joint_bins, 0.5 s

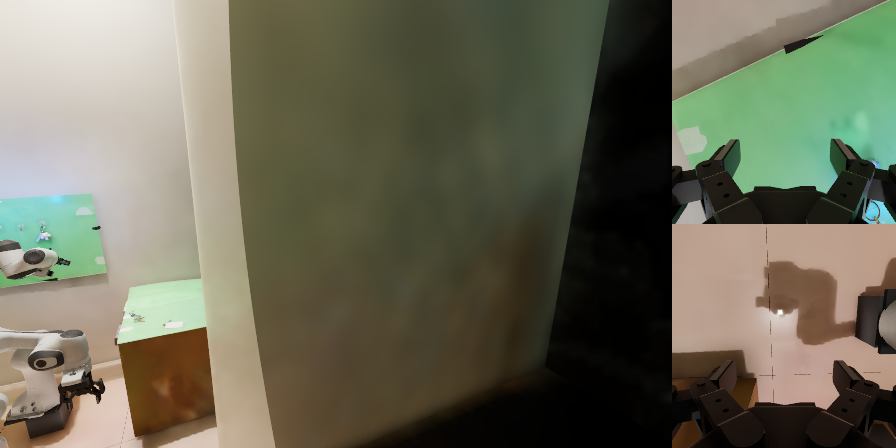R joints -1 -41 0 -154 -1 112 45, 324 -259 432, -2 -1 -100, -100 2 2, 85. L joints -2 -56 -17 -118 65 61 89, 128 369 886, -8 93 -35, -92 7 40, 78. Camera 803 -1714 1476, 41 88 -24, 91 -42 0

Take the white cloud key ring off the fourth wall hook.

128 128 128 128 128 128 128 255 116 94 152 116 194 176 186 216
